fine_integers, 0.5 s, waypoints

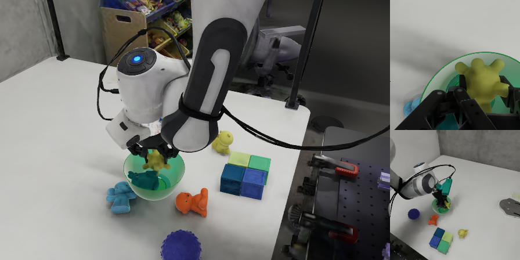R 591 -28 86, 12 -31 -94, -95 -31 -2, 45. Camera 259 519 640, 31 -75 -59, -93 -38 0
59073,-2834,8554,23680,-17239,4231,4484

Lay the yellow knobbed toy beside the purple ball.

57918,-2938,13762,23737,-16823,4027,531
